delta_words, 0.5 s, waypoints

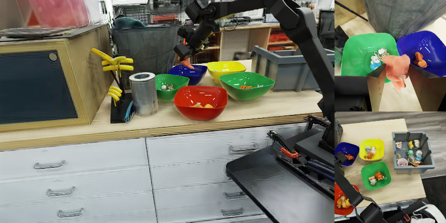R 65 203 850, -45 75 48, 67 -7 74, 35. Camera 387, -3 48 87, 100 6 0

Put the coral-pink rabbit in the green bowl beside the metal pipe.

R left 49 down 61 near 1 tipnear 2 ccw 2 tipright 1 close 4
